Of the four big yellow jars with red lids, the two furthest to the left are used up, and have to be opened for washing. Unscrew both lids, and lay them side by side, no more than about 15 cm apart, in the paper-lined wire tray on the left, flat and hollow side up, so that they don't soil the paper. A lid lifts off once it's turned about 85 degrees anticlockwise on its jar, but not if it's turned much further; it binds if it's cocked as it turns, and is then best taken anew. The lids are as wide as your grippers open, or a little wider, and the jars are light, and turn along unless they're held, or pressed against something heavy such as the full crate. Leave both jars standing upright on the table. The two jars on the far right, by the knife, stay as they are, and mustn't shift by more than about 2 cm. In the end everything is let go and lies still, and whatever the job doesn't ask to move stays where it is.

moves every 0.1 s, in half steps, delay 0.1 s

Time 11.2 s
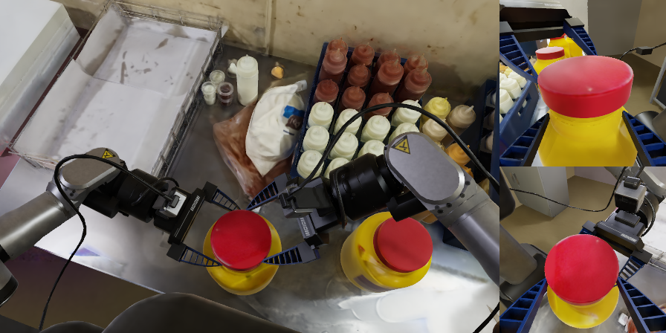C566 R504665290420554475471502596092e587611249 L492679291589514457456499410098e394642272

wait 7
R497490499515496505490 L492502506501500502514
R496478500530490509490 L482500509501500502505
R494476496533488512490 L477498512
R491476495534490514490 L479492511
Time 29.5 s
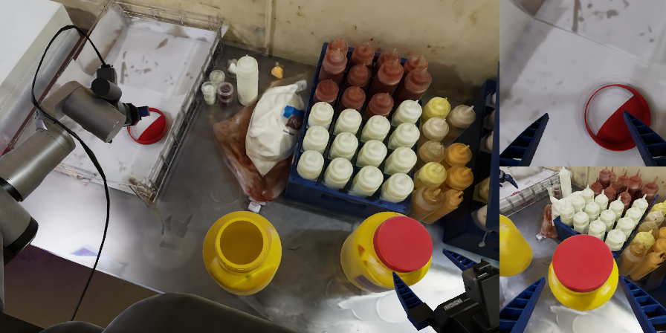C566 R577669278468558575592501539101e576634164 L415715381492587548598499518101e403631290

hold
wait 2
L507494506503504501500e500500500
L525478518508512503500e497498499
L552456533517522504500e496496500
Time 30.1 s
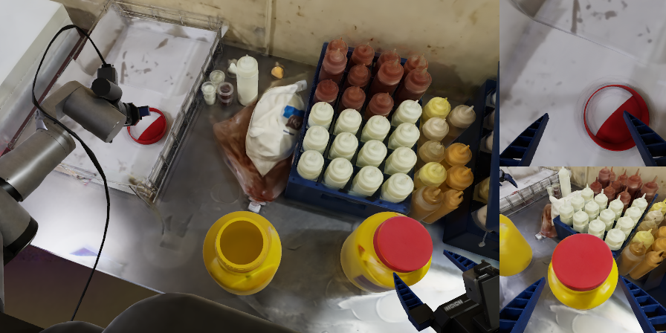C566 R577669278468559575592501538101e576634164 L416714382492587549599500516101e403631290

L583432544526530505500e496496500
L610410546533538506500e496494500
L631388541537544506500e494494502
L648368530544546506500e494492502
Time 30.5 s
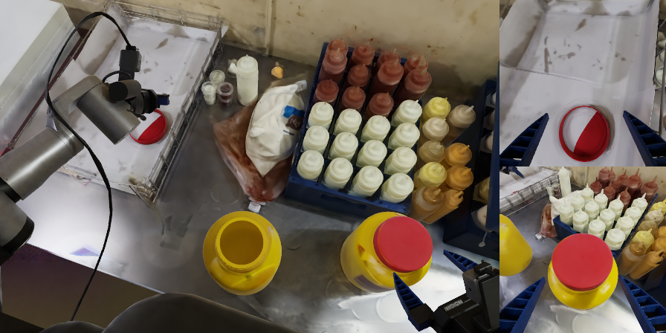C566 R577669278468559575592501538101e576634164 L434698390502575566600503493101e402630290

L663350513549548504500e494492502
L670340488550550501500e494492500
L665336465549548499500e494492500
L654338443549546497500e494492500
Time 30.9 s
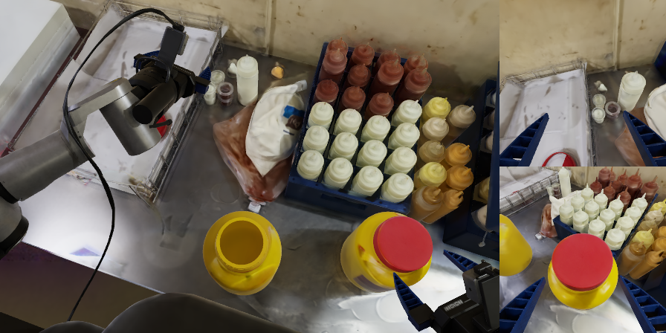C566 R577669278468559575592501538101e576634164 L467667391527548583592514462101e401629290

L639346428545542494500e494492500
L616362420541536494500e494494500
L591384422534530494500e496494502
L564416435526522494500e496496500
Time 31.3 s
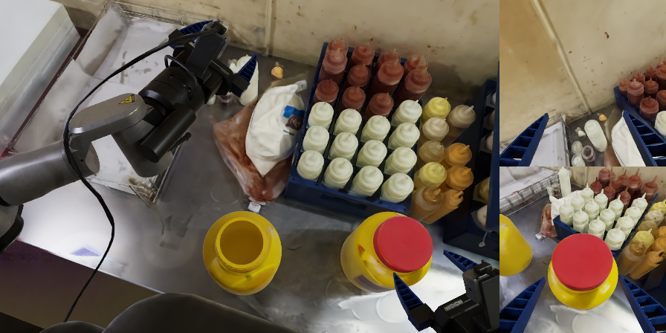C566 R577669278468559575592501538101e576634164 L493637377552520583579526444101e400627290

L537450459514514497500e498498501
L515482483504506500500e500498500
L502494499
hold
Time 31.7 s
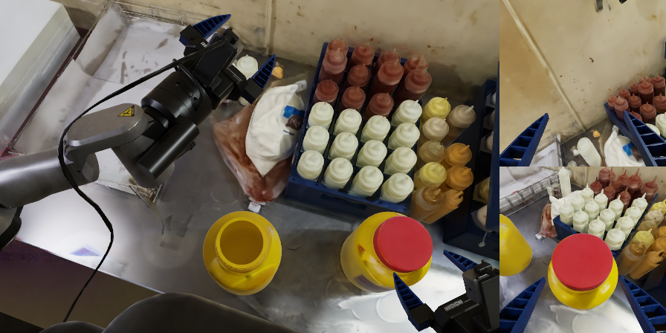C566 R577669278468559575592501538101e576634164 L500628370559512580575529440101e400627290

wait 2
L520520485498504501500e508510499
L566580440486514502500e528536495
L624646371471526503500e555566486
L665678301463538504500e578584474
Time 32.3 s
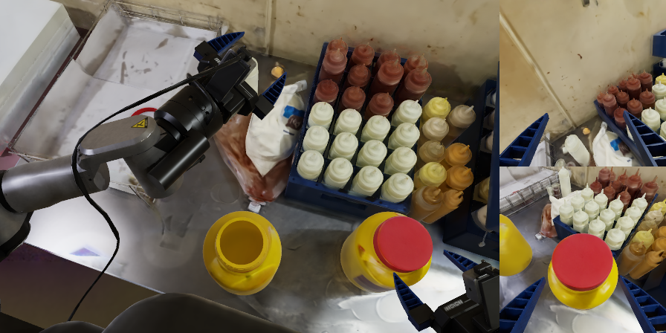C566 R577669278468559575592501538101e576634164 L509639362564518575570526434101e403631289

L606606359477526501500e551552481
L608590330477530501500e557552475
L638598257472540501500e583566460
L602568311478532500500e561546469
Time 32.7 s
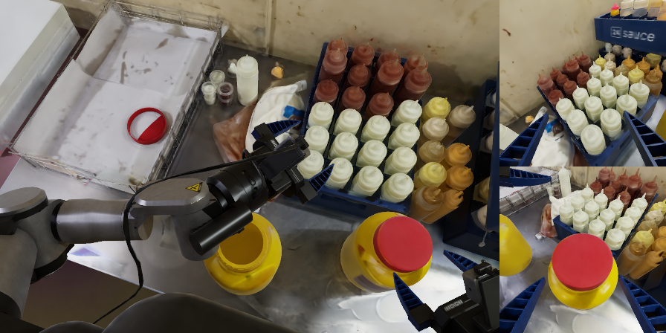C566 R577669278468559575592501538101e576634164 L536664325578532553552512416101e416644285

L575536331482528499500e552534470
L575528314484530498500e558536463
L562516334486526497500e549528467
L521504435496510500500e520510485
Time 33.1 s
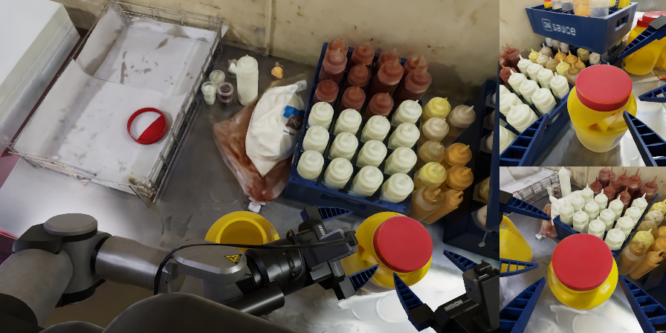C566 R577669278468559575592501538101e576634164 L553672287588537530532500405101e428652278

L504500488
hold
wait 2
L504508500
L510516503
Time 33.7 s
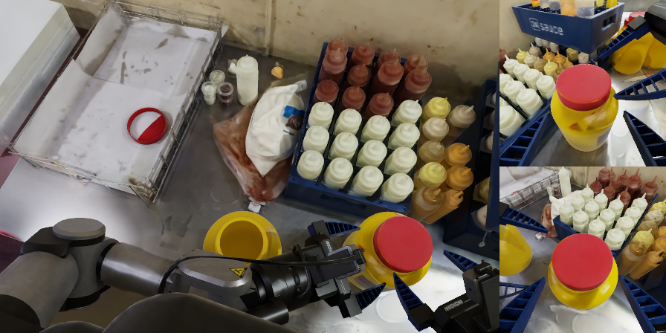C566 R577669278468559575592501538101e576634164 L555673282589537527530499405101e430653276

L511522506
L513520505
L516518507
L518516506
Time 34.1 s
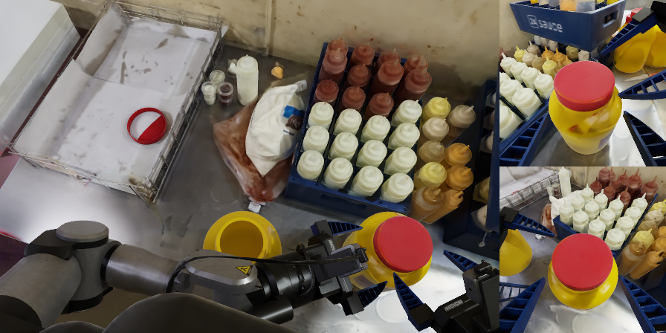C566 R577669278468559575592501538101e576634164 L557677283589537527530499405101e432654275

R499510507 L518514508
R496518512 L521510509
R492518518 L523506510
R491516521 L523504508
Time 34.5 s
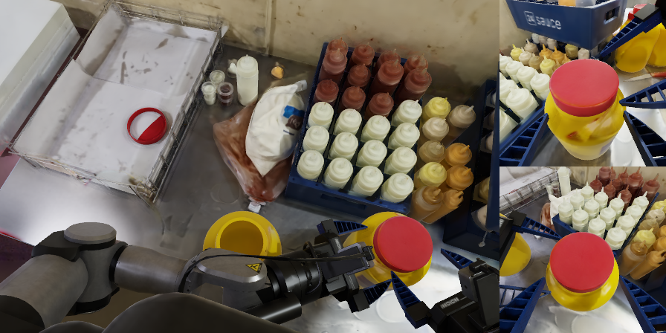C566 R577671279468559574592501538101e576635165 L561680285589537527530499405101e435654275

R491512521 L520504507
R492508518 L520502507
R493502516 L518500506
R495500513 L515498505e516490513
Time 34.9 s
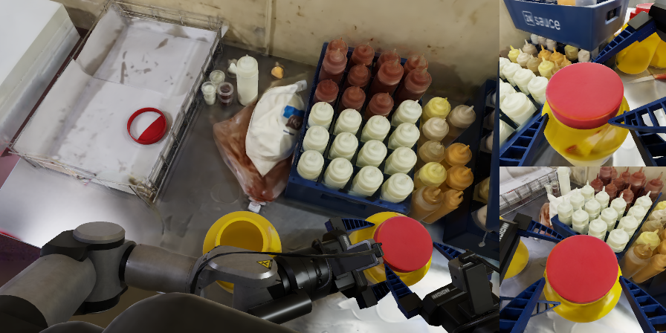C566 R575674282468559574592501538101e576636168 L565681286589537527530499405101e439654275

R496500510 L508498503500500500460e511490515
R497500510 L503500501502500499460
R499500507500500500460 L500500500500500500460
R499500503500500500460 L500502500500500500460
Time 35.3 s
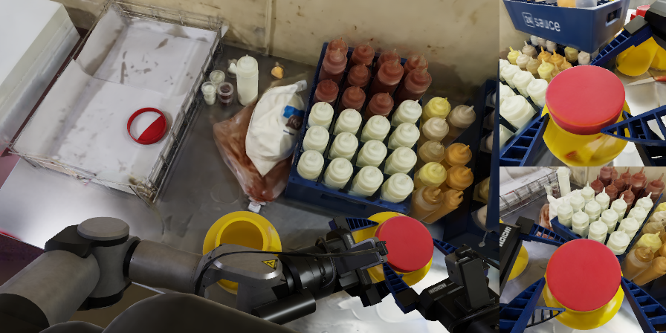C566 R575674284468559575592501538098e577637169 L566680286589537527530498405099e440653277

R496500502499500503460 L500500500500500500460
R496500502501500502460
R496500500501500502460
R496500502501492502490 L503500501500508500490
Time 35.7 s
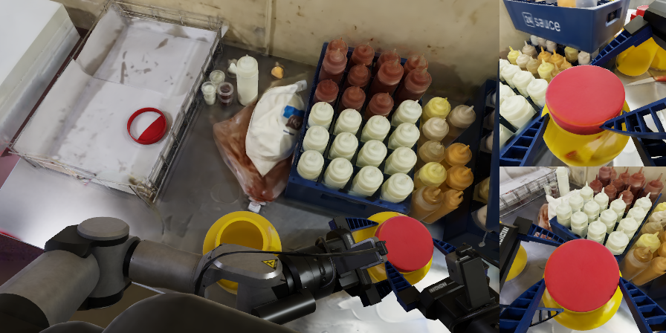C566 R575674284469559575592501538096e577637170 L566680286589537527530498405099e440652277

R497500503499486503490 L503500503500514500490
R497500503498478501490 L502502504500522500490
R494500502500472500490 L500502504503528501490
R494500500499468503490 L498502505503532501460
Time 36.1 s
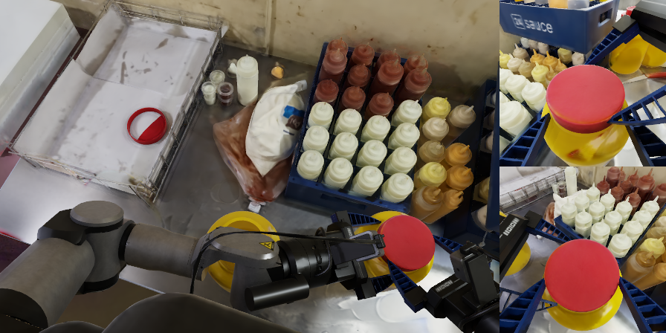C566 R576674285461559571588500548096e581636174 L566680288592536517519498402096e438647284

R494500500499466503490 L498502505501536502460
R494500500499466503490 L498502505501536502460
R494500502499466503490 L498500505503536501490
R496500502499466503490e545466553 L499502507502536499490
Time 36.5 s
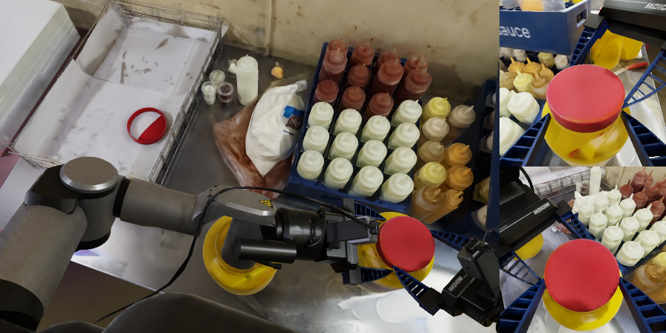C566 R577674285445559560574501567095e589633183 L566680289593536493493498400095e440633296

R497500503499466503490e546458555 L499502509503536501490
R499502503498466501490 L501502508503534501490
R500500504498466501490 L504502509503534501490
R500500506498468501490 L506502508503536501490
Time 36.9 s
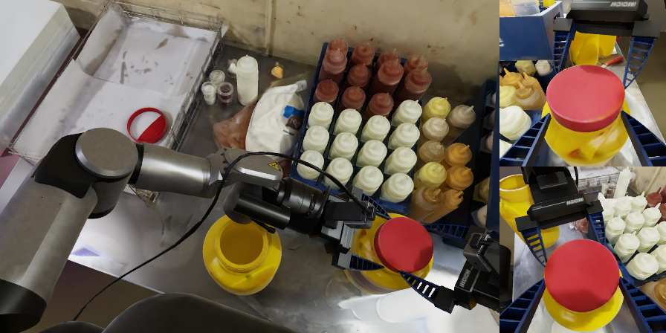C566 R577674285432558544555501583095e596627195 L565680291588536469468498405095e449620301

R501500508500468500490e522466575 L506502510503534501490
R500498506500480500490e519464542 L505502507503518501490
R501498502 L505502502
R498492501 L504502498
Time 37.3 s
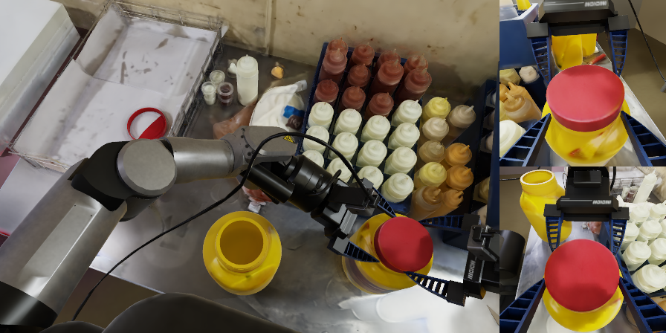C566 R577674286425559531540502592095e600622206 L566680292581536454451498413094e460619297

R498486501
R496484502e514468492 Le497510497
R496484502e517462493 Le497512497
R497490499
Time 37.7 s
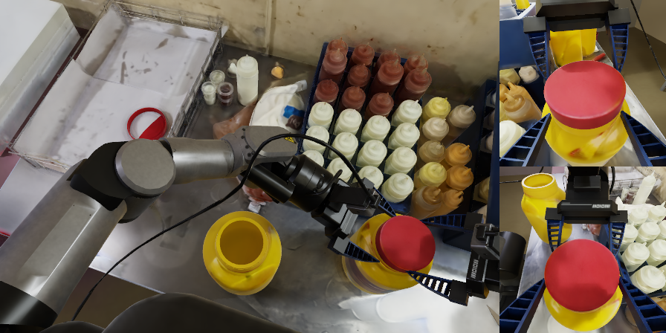C566 R577672286425559532540502592095e601619206 L566680292581537454451498413094e460619297

R496488502
R496488502
R496488502e509470496
R496488502e512466497
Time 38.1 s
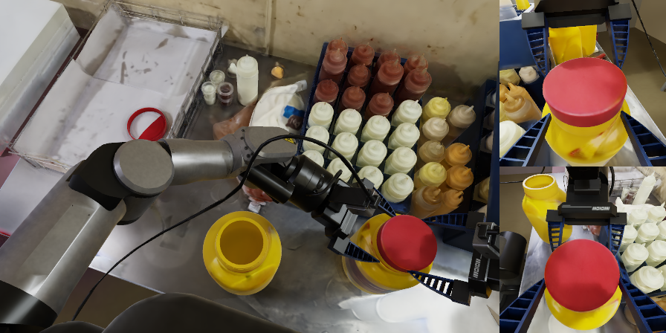C566 R577670286425559531540502592095e602616205 L566680292581536454451498413094e460620297

R496494500
R496494500
R496490502
R496490502e506478498
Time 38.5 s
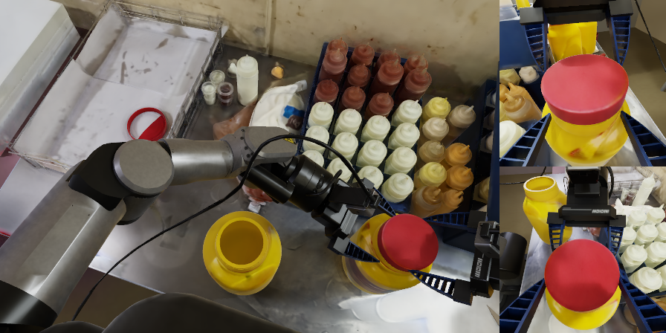C566 R577669286426559531540502592095e604612205 L566680292581536454451498413094e459620297

R497490499e506476500
R506496498
R501494502
R501492502
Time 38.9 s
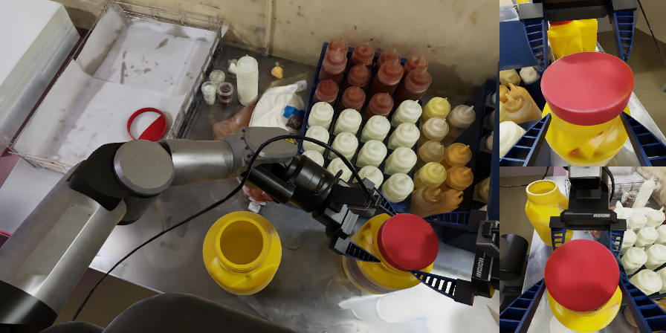C566 R577667286425558531539502592095e605609205 L567680292581536454451499413093e460620297

R501492502
R503494503e504480500
R503496503e504480500
R506500500
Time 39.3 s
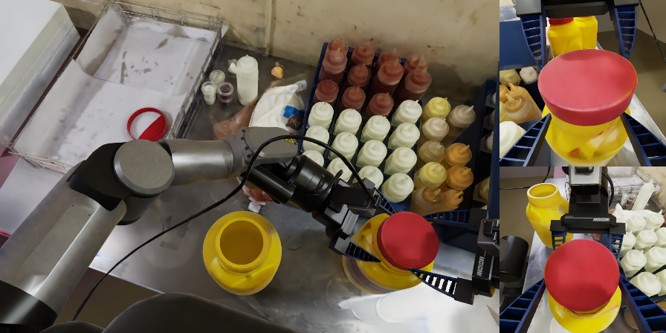C566 R576666286425558531539502592095e605607205 L567680292581536454451499413093e460620297

hold
hold
hold
hold
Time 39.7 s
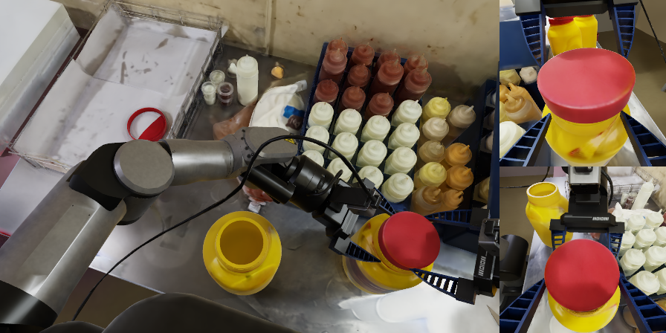C566 R577666286425558531539502592095e605606205 L567680292581536454451499413093e460620297

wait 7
R497488499516496496490 L491502504500502500514
R496478500531492492490 L484500509500502500510
R491476493534490493490 L479498511500500500508
R490476491532490493490 L479492513
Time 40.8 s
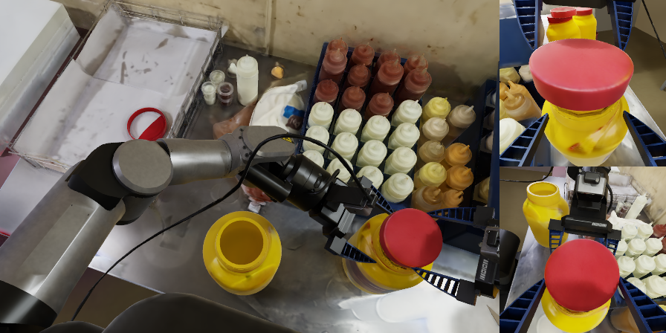C566 R576663287426556537536486592095e606604201 L565681293581537454451499413101e459620298

R487478490533490491490 L484490513486494508500
R485478491533490491490 L484488513474490515500
R482480488534488493490 L486484512470490517500
R483480490534488493490 L486484514470488517500
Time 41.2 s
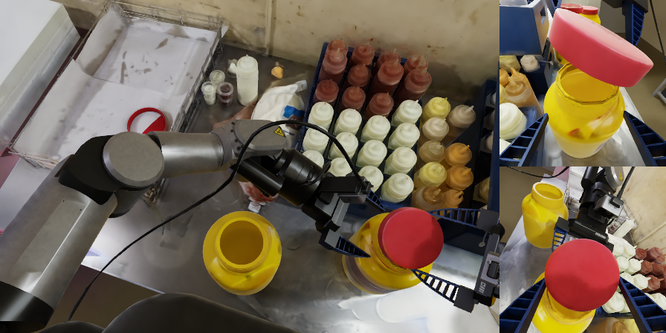C566 R574657285426550545526460588095e605603193 L561680295580537453456484412101e456618300

R483480490534490493490 L488482518471488518460
R484478492534490493490 L488480513471490518460
R485476491534490493490 L493476514470488517460e493492505
R487474495534490494490 L495476513470488517465e492494506
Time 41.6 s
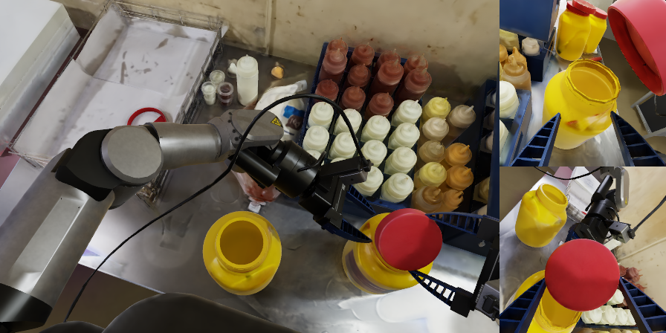C566 R571653284425543551515437576095e603605186 L558677297579538452468458415061e456615301

R492486497554476474490 L497472510469488515478
R497496497575464450490 L499472507470488517492
R498496501581462445490 L500472506470488517500
R498496501576464447490 L502472499472490516500
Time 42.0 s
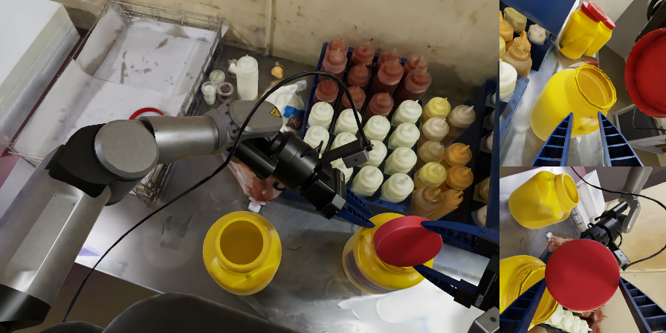C566 R570651283425539553481410540095e600613183 L557673299579537451483436425033e455613301

R499496503544480471490 L502482499484494509500
R499494503541480473490 L504482498486496508500
R501498502555472460490 L504480498479492513500
R501498502551476466490 L506480498480492510500e494500502
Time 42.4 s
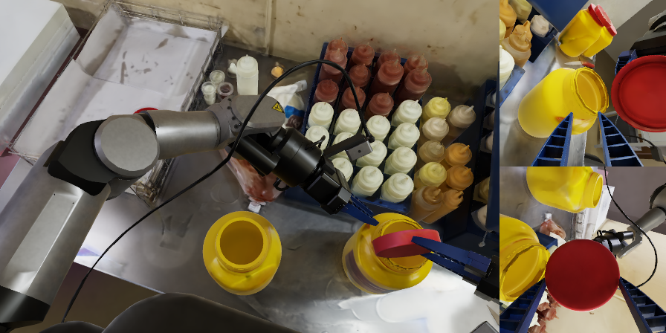C566 R570651283425539554451413495095e597621183 L558670298578537450494424435033e456610302

R501498502545478468490 L503482497482494509500e492504501
R501498502545478468490e499506503 L505480496481494508500
R501496502542480472490e501498502 L505482496483494507500
R500502500533484476490 L503484497485496506500
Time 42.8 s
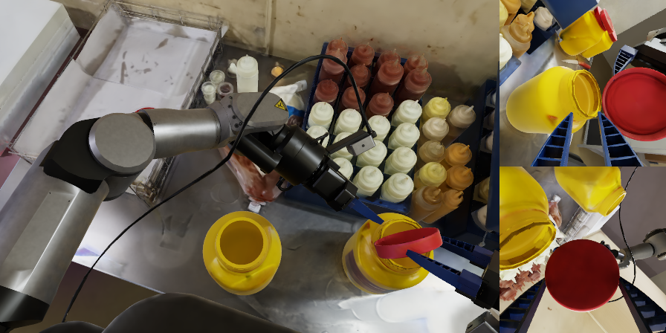C566 R570651283425538555436436457095e595625185 L559667297578536449504416446033e455610302

R500502500516492487490 L502486495488496507500
L503488497490496506500
L502486495489496505500
Re507486497 L501488497489496505500
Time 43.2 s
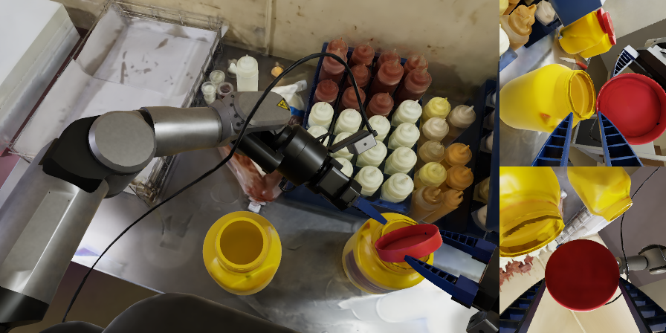C566 R570651284426538555434447448095e595625185 L559666296578536449510412454033e456608302

Re507484497 L501488497492498506500
R498504496 L503488497492498506500
L504488498494498502500e494506500
L503490497494498502500e494508500
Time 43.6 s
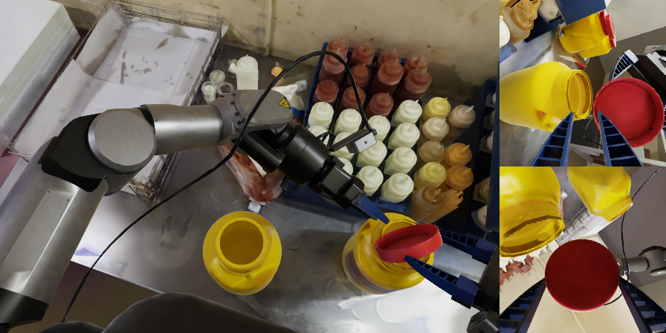C566 R570651283426539555434447448095e596624185 L559665296578536449515410459033e456607302

L503488497490496502500
L500490496489496505500
L501490497489496505500
L501488497491498504500
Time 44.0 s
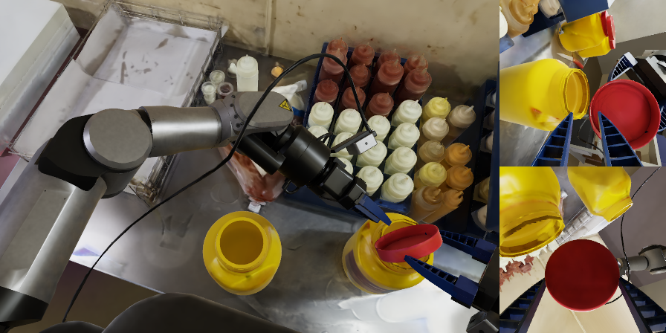C566 R570651283426539555433447448095e596624184 L560664295578535449519408466033e455608303

L503488497491498504500
L504490498491498504500
L502492499
L500492500
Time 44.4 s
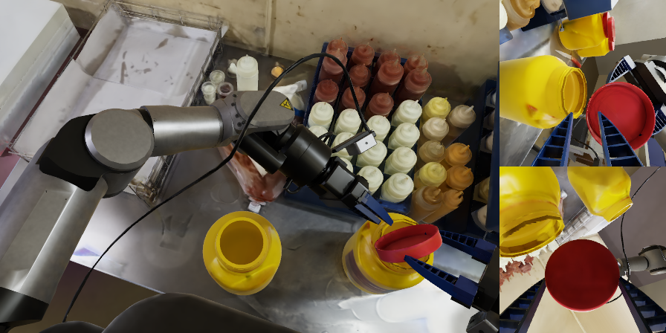C566 R570651283426539555434447448095e596623184 L560663294578535448523407472033e456608302

L500492500
L500494500
L501494502
L501494502
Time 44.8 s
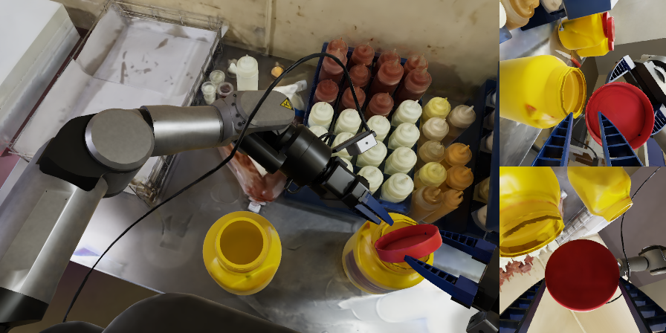C566 R570651283426539555434447448095e596623184 L560663294578535448523407472033e456608302

L501496502
hold
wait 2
L501502493
L500506485
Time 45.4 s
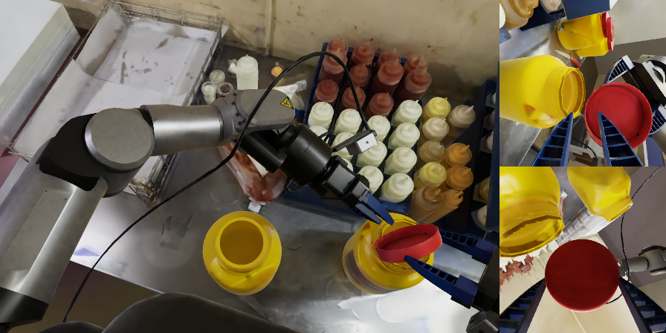C566 R570651283426539555434447448095e596623184 L560662294578534448522407472033e456608302

L502508478
L502510480501502502500
L502510480
L504510479
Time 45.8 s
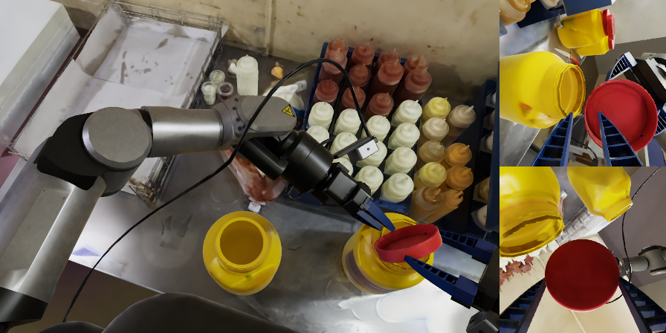C566 R570651283426539555434447448095e596623184 L561663291578535448523407472033e455608303

L504508479
L503510481500504500500
L504508483
L504508490
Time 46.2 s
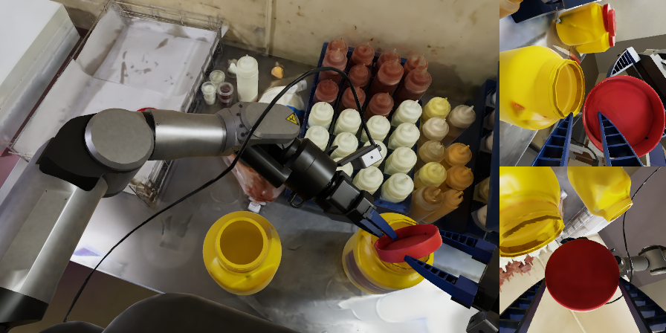C566 R570651283426539555434447448095e596623184 L562664287577535446523407472033e456608302

L500506496501500502467
L498504496501500502467
L498502496500500500482
hold
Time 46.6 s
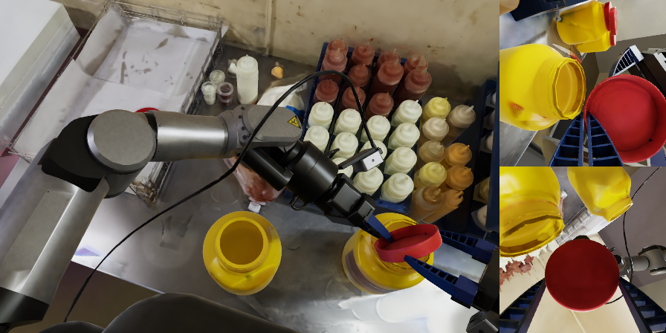C566 R570651283426539555433447448095e596623184 L562665287577536446523407471005e456608302

hold
hold
R502500499500500500514
R502500499500500500507
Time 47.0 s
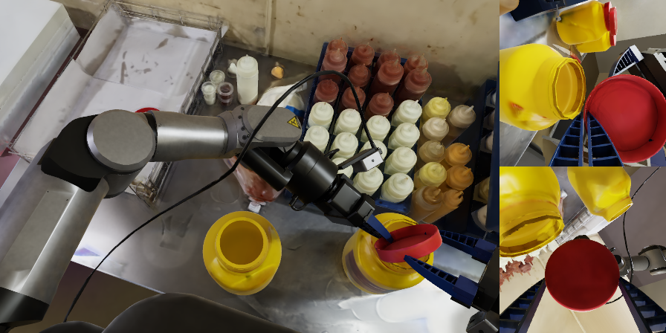C566 R570651283426539555434447448095e596623184 L562665287577535447523407471005e456608302

R502500499500500500506
hold
hold
hold
